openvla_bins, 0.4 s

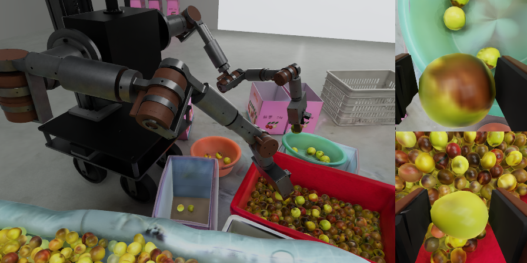R 290 209 840, 47 71 52, 31 42 -85, 43. L 477 -26 1133, 31 79 53, -52 61 -60, 51. Base. Camera 952, 0 -83 -56

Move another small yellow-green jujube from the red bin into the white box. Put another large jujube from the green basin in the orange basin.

115 114 128 130 128 137 130 113 119 126 125 128 132 158 128 128 128
